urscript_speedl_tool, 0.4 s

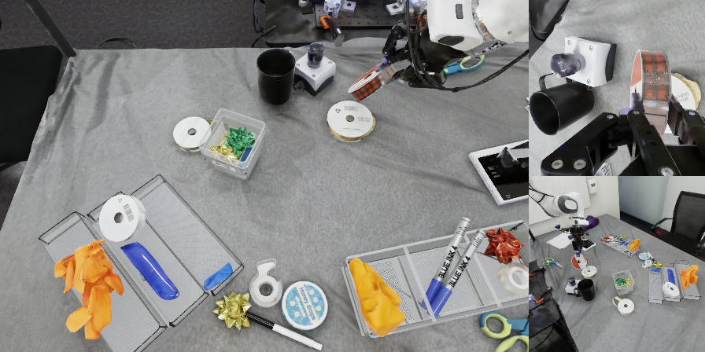R 230 492 480, -38 86 35, 67 52 -53, 26. Camera 634, -2 89 46, 100 2 0

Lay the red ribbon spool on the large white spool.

speedl(in_tool([-0.065, 0.014, 0.054, 0.44, 0.02, 0.14]), a=5)
rq_move(255)
